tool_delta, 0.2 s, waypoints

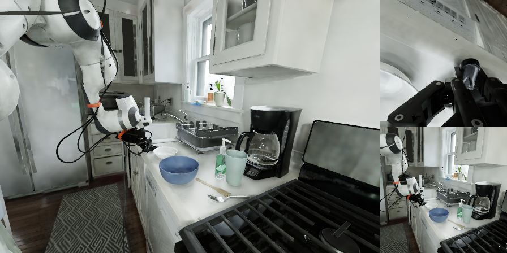R -249 348 882, 20 91 36, -87 0 49, 23. Camera 365, 1 21 98, 100 -4 0

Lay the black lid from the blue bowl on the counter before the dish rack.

R500500500500500500519
